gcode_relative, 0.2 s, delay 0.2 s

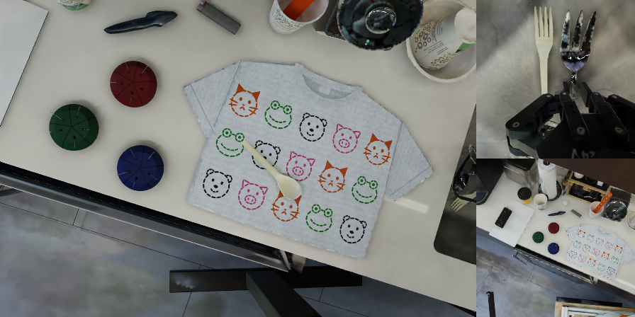R 430 -410 19, -1 0 -100, 86 51 0, 25. Camera 439 300 1010, 1 -15 -99, 1 -99 15

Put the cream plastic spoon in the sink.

G91 G1 X0.7 Y-0.3 Z49.6 A0.0 B0.0 C0.0 S25.0
